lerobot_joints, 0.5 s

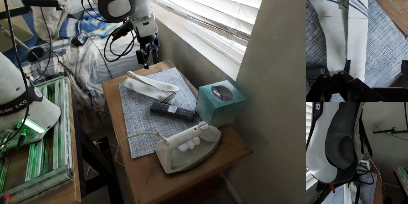R joints 17 20 -5 -142 15 165 51, 474 90 139, 5 6 -100, 79 60 8, 81. Camera 278 -496 545, 19 65 -73, 90 -41 -13
{"j1.pos": 17.2, "j2.pos": 19.6, "j3.pos": -5.1, "j4.pos": -142.3, "j5.pos": 15.4, "j6.pos": 164.8, "j7.pos": 51.2, "grip.pos": 92}

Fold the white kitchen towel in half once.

{"j1.pos": 26.0, "j2.pos": 4.3, "j3.pos": -14.2, "j4.pos": -143.9, "j5.pos": -1.2, "j6.pos": 145.3, "j7.pos": 66.4, "grip.pos": 100}
